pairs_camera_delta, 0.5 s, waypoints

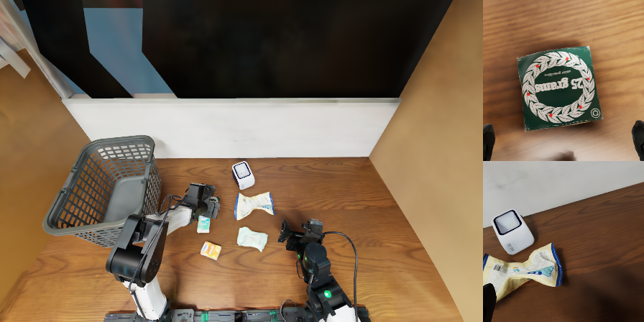R 202 232 719, -2 -54 84, 97 19 15, 98. L -151 209 912, 20 13 97, 95 23 -23, 88. Camera 871, 1 -67 -74

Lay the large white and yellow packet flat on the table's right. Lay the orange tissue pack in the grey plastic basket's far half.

R: position x=-36 y=-14 z=+45 rotation rx=-16.7 ry=-4.2 rz=+22.6 grip=-12 | L: position x=+1 y=+39 z=-67 rotation rx=+0.0 ry=+0.2 rz=+0.3 grip=+8
